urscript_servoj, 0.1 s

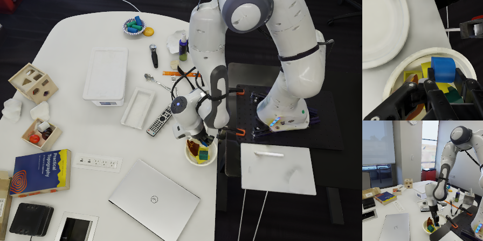R joints -11 38 21 -147 -28 159 -32, 281 122 79, -36 0 -93, -86 40 33, 31. Camera 357 577 1176, 4 -45 -89, -100 -10 1
servoj([-0.1941, 0.6572, 0.3599, -2.5573, -0.4851, 2.7780, -0.5548])
rq_move(165)

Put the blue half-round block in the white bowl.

servoj([-0.1485, 0.7042, 0.3168, -2.5236, -0.5125, 2.8143, -0.5322])
rq_move(228)
